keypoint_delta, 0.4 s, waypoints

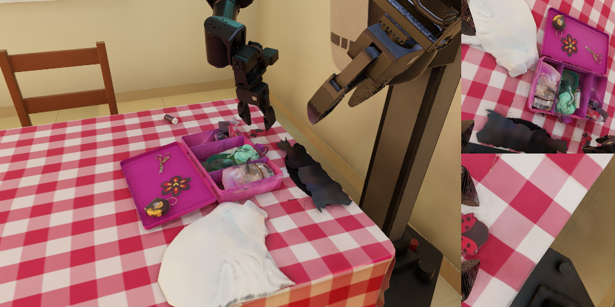R 88 527 995, 18 95 25, 81 0 -59, 62. L 157 249 506, -31 86 40, 78 -1 62, 91. Camera 546, 0 53 85, 100 0 0

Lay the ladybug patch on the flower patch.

R498514499502500503506499494 L500500500503500503496500498
